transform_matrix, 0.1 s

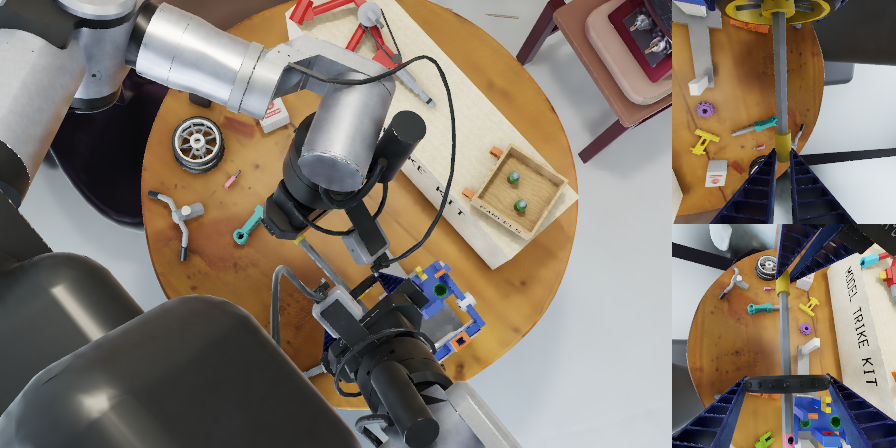R 237 12 226, 15 65 -75, 98 -1 19, 80. L 240 131 234, -34 -4 -94, -94 0 34, 15. Camera 166 -33 1312, 11 12 -99, 74 -67 0
right matrix: -0.117 0.982 0.145 0.237 0.762 -0.005 0.647 0.012 0.637 0.186 -0.748 0.226; gripper: 0.080
left matrix: 0.014 -0.942 -0.335 0.240 -0.999 0.000 -0.041 0.131 0.039 0.335 -0.941 0.234; gripper: 0.015

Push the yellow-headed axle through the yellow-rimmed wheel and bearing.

right matrix: -0.117 0.983 0.145 0.237 0.762 -0.005 0.647 0.012 0.637 0.186 -0.748 0.227; gripper: 0.093
left matrix: 0.013 -0.942 -0.335 0.240 -0.999 0.001 -0.042 0.131 0.040 0.335 -0.941 0.234; gripper: 0.000
